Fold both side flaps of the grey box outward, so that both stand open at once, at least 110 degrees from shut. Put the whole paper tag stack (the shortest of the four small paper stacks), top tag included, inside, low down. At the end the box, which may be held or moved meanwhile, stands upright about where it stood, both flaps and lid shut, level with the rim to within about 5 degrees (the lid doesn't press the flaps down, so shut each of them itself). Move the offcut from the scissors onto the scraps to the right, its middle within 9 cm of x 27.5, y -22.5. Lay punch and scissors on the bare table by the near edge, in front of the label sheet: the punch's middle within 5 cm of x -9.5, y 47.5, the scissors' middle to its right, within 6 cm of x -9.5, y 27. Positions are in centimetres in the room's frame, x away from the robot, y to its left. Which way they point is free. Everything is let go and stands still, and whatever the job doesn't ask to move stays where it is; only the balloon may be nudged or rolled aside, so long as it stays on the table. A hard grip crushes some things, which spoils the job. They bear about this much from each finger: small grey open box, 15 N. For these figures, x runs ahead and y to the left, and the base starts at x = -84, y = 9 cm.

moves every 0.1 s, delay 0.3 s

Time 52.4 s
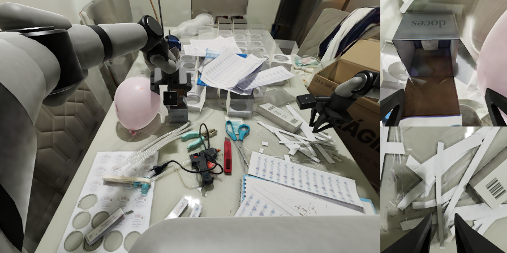C546 R598617354485599501499499600025e616532270 L481607391489593534401491494089e455530303

R475503500501480498505 L496519499499500504500
R474502502502480498505 L498518498499500502495
R474502502502481498500 L500516499499500501495
R474502501502480498500 L503511500500499502494
R474502501502480498500 L506509498499499502494
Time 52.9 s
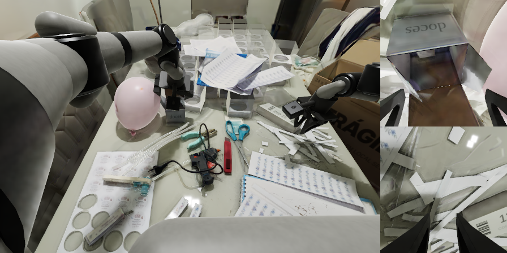C546 R587618355488599500466496594030e615534273 L481613392480592534402480497087e461533305

R474502501502481498500 L508507496498500506494
R474502501502481498500 L510505496498501509494
R474502501502480497505 L510504496499501510494
R475502501502480497505 L509505496499501510494
R475502501502481498505 L507506497498500508494
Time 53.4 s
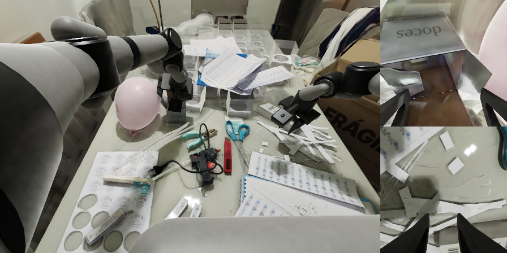C546 R575619356492600501438494578031e613537277 L482614393471589534404471495076e465534306

R477502502502481498500 L506507496498500506494
R478503503502481497500 L507509496498500502494
R477502503502481497500 L507510496499501499494
R476501503502481497500 L506511496498500493494
R477500504503482497500 L506512496498500487494
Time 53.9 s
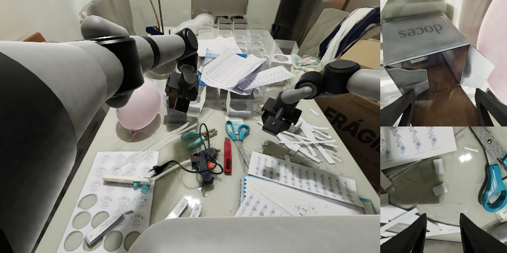C546 R564621356495600502415495552037e610541282 L485613393460585534409459496064e471534307

R477500505503482497505 L503513496498500484494
R477500505503481498505 L499511496499499484494
R476500505503481498505 L498511496499499484494
R476499505503481498500 L498510497499499484494
R474499506503481499500 L499509497499499484494
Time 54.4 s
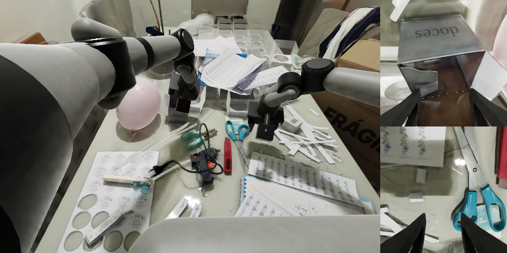C546 R553623356500600505402499518042e604545289 L488615393479591535402478497050e466535306

R474498506503482499500 L500509497499499484494
R483498505502489500500 L499507497499499490494
R491497503501496501500 L498507497499500496494
R499497504 L498494495501500499500
R500498503 L498483493502500500500
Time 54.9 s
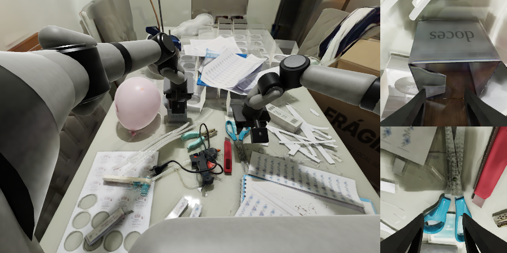C546 R543623356501600508400501492043e599548293 L488617393498594535400499497040e458536305

R500498503 L495483496
R500498503 L495480501504498500495
R500499502 L498482499503499499495
L498484497502500500494
L497489500501499500494
